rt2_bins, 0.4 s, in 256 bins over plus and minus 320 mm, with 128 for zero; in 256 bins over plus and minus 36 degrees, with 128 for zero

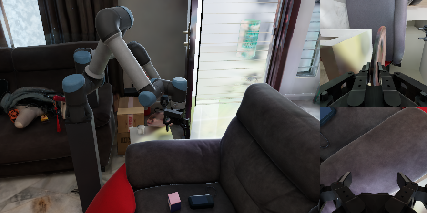R 521 -455 717, -5 -3 -100, -82 57 3, 85. L 598 263 460, -19 -95 -25, -5 -24 97, 13. Camera 238 -1575 1467, 15 88 -46, 98 -17 0

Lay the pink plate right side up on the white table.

0 128 128 128 128 128 128 0 128 128 128 128 128 128 255
